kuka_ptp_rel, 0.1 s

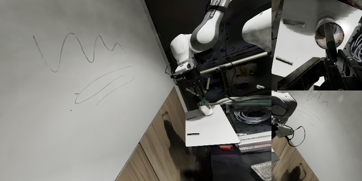R joints 45 -35 -63 -163 -35 133 -102, 319 -35 163, -8 11 -99, -89 -46 2, 18. Camera 225 594 462, 60 -78 -18, -76 -49 -43

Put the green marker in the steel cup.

PTP_REL {A1 0.05, A2 0.18, A3 -0.10, A4 0.01, A5 -0.24, A6 0.23, A7 -0.06}
GRIP(4.4)
